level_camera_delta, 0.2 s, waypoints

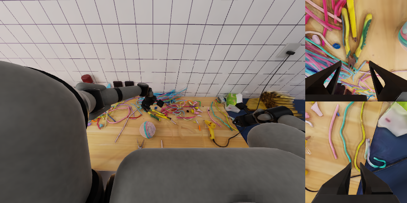R 561 574 363, -9 92 39, 97 0 24, 23. L -29 563 490, -1 100 3, -45 2 -89, 74. Base. Camera 631, 0 71 70, 100 1 0

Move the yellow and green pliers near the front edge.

R500480495497500501501 L506504502501507502502 B500500500
